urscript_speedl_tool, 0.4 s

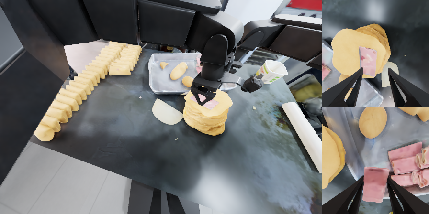R 290 311 372, -13 99 0, 18 3 98, 52. L 157 260 191, 16 98 -15, -63 -1 -77, 59. Base. Camera 395, 0 87 50, 100 0 0

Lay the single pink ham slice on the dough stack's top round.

speedl(in_tool([0.041, -0.080, -0.072, -0.03, -0.12, 0.40]), a=5) # right
rq_move(133) # right
speedl(in_tool([-0.162, 0.196, -0.073, 0.17, 0.19, -0.67]), a=5) # left
rq_move(104) # left
set_base([0.000, 0.000, 0.000])
